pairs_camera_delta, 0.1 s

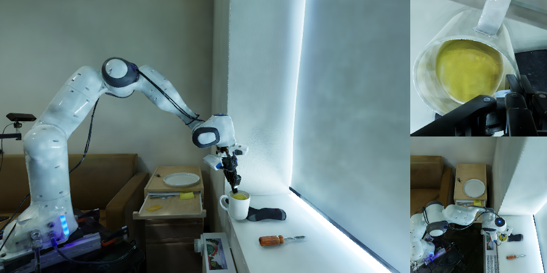R 132 239 902, 20 96 20, -33 -12 94, 6. Camera 844, -1 -99 -13

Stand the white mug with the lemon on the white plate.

position x=-5 y=-24 z=-8 rotation rx=-0.8 ry=+0.4 rz=+0.0 grip=-6
